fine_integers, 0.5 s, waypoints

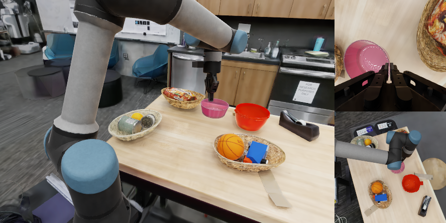R 592 -53 111, -20 -16 -97, 74 62 -26, 4. Camera -182 -321 467, 74 48 -48, 55 -84 2
59249,-5321,11136,-12745,-27203,3536,414

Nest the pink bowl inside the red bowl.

59397,-5349,14361,-12738,-27215,3535,0
